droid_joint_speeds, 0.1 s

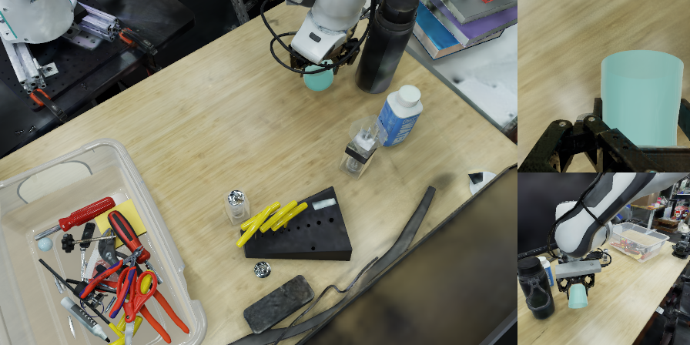R joints 45 42 -19 -100 32 134 45, 549 330 50, -14 12 -98, 65 76 0, 69. Camera 890 -225 823, -31 33 -89, 73 69 1

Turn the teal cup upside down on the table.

[0.90, 0.16, -0.66, -0.30, -0.73, 0.69, 0.74, 0.66]
